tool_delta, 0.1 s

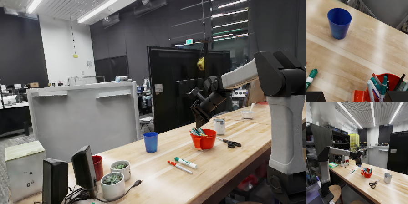R 212 230 805, -56 66 49, 47 -23 85, 27. Camera 381, -1 12 99, 100 7 0

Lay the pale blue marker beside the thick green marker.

R498517496505514483501
